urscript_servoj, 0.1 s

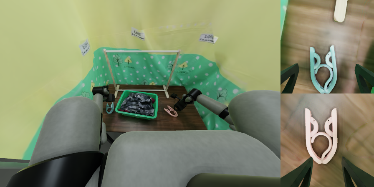R joints -9 56 -23 -114 18 66 -30, 453 -272 77, 16 14 -98, 62 -78 -1, 46. L joints 0 18 13 -106 12 78 -5, 536 350 103, 44 8 -89, 13 -99 -3, 89. Torso joints 697. Base. Camera 63 58 677, 69 -1 -72, -1 -100 0
servoj([-0.1485, 0.9720, -0.4016, -1.9976, 0.3175, 1.1554, -0.5174]) # right
rq_move(124) # right
servoj([-0.0067, 0.3148, 0.2331, -1.8502, 0.2174, 1.3547, -0.0880]) # left
rq_move(4) # left
set_torso([0.697])
set_base([0.000, 0.000, 0.0000])

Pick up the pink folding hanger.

servoj([-0.1977, 0.9223, -0.4574, -1.9222, 0.2600, 1.1729, -0.5407]) # right
rq_move(127) # right
servoj([0.0315, 0.3322, 0.2344, -1.9608, 0.2427, 1.3868, -0.1009]) # left
rq_move(0) # left
set_base([0.000, 0.000, -0.0006])
